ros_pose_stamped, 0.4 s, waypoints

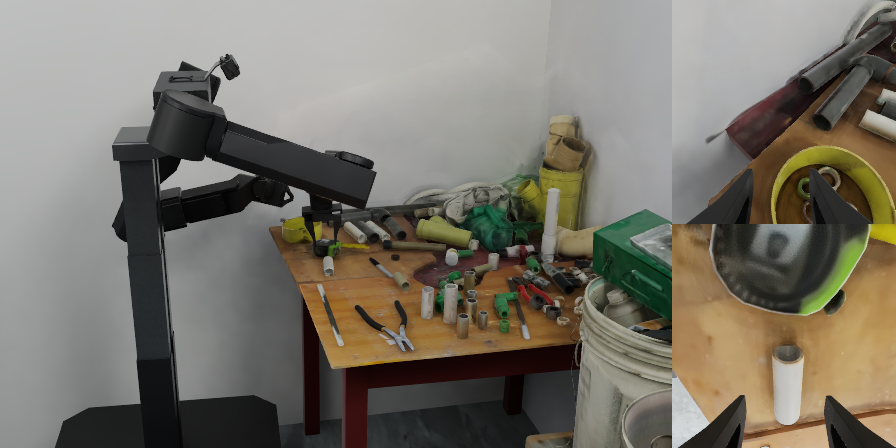R 322 113 61, 8 -10 -99, 99 -10 9, 47. L 241 351 110, 63 65 -41, 72 -69 0, 34. Camera 84 -1758 797, 13 93 -34, 99 -14 0
right_pose: {position: {x: 0.3217, y: 0.1133, z: 0.0614}, orientation: {x: 0.741, y: 0.668, z: -0.006, w: 0.064}}
right_gripper: {position: 0.0469}
left_pose: {position: {x: 0.2405, y: 0.3509, z: 0.1096}, orientation: {x: -0.774, y: -0.329, z: -0.498, w: 0.211}}
left_gripper: {position: 0.0337}

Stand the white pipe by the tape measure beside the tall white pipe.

right_pose: {position: {x: 0.3275, y: 0.1096, z: 0.0631}, orientation: {x: 0.743, y: 0.666, z: -0.005, w: 0.074}}
right_gripper: {position: 0.0479}
left_pose: {position: {x: 0.2405, y: 0.3510, z: 0.1096}, orientation: {x: -0.774, y: -0.329, z: -0.498, w: 0.211}}
left_gripper: {position: 0.0330}
